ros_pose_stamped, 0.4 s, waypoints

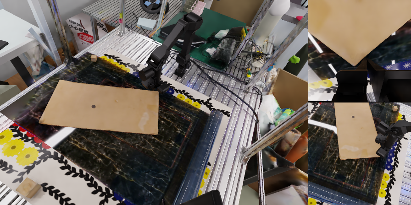R 244 -72 16, -2 1 -100, -28 -96 0, 0. Camera 891 190 797, -57 -21 -79, -50 86 13
pose: {position: {x: 0.2440, y: -0.0725, z: 0.0159}, orientation: {x: -0.990, y: 0.143, z: 0.013, w: 0.001}}
gripper: {position: 0.0000}

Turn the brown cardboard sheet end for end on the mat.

pose: {position: {x: 0.2490, y: -0.0686, z: 0.0155}, orientation: {x: -0.991, y: 0.134, z: 0.014, w: 0.001}}
